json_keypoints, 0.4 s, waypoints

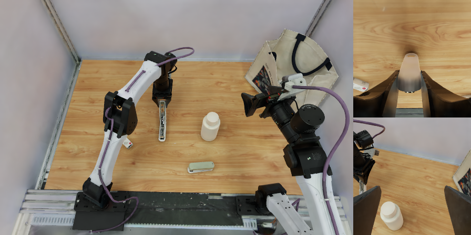R 270 -227 376, 93 36 -1, 36 -93 -5, 92. L 408 91 93, 7 -1 -100, -2 -100 1, 29. Camera -174 10 970, 50 2 -86, 2 -100 -1
{"right": {"points": [158.5, -269.8, 376.8, 250.5, -174.7, 378.6, 290.4, -278.8, 373.2]}, "left": {"points": [398.5, 92.1, 212.9, 406.9, 66.9, 93.4, 408.1, 115.5, 93.1]}}

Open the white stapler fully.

{"right": {"points": [158.5, -269.8, 376.7, 250.5, -174.7, 378.5, 290.4, -278.8, 373.2]}, "left": {"points": [398.4, 92.2, 208.7, 405.9, 73.3, 89.0, 406.8, 110.8, 89.0]}}
